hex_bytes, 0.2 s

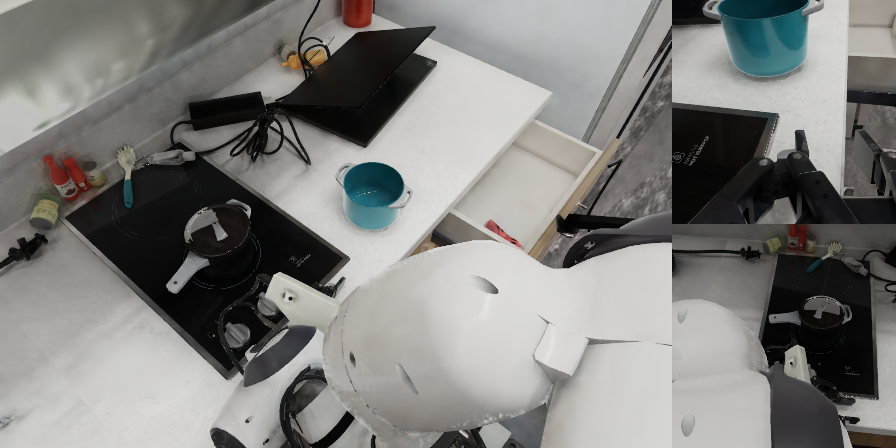R 27 727 411, 42 40 82, 88 5 -47, 39. Camera 767, 0 80 60, 100 0 0

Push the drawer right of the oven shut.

8149008CC84087E812A70
